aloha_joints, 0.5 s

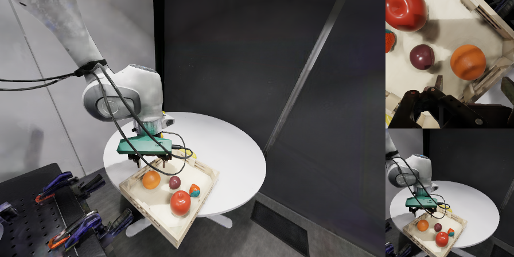R joints -1 9 -15 -152 8 161 -64, 407 -123 104, 1 0 -100, -66 75 -1, 83. Camera 194 -424 476, 74 48 -47, 58 -80 11
[-0.015, 0.150, -0.258, -2.652, 0.142, 2.806, -1.113, 0.99]

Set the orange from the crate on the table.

[-0.140, 0.374, -0.106, -2.602, 0.300, 2.985, -1.313, 0.99]
